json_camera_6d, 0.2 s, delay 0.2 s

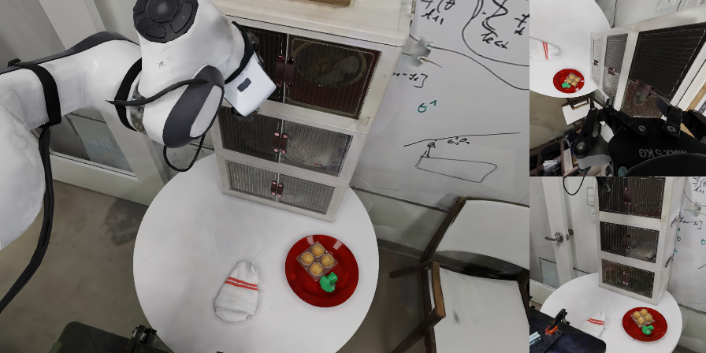R -14 -176 671, 25 -1 97, 8 -100 -3, 87. Camera 1224, 0 -54 -84
{"arm": {"position": [-0.014, -0.176, 0.671], "rotation": [-0.964, -0.084, 0.251, 0.079, -0.996, -0.029], "gripper": 0.087}}

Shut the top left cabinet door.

{"arm": {"position": [-0.014, -0.179, 0.673], "rotation": [-0.966, -0.088, 0.243, 0.083, -0.996, -0.032], "gripper": 0.087}}
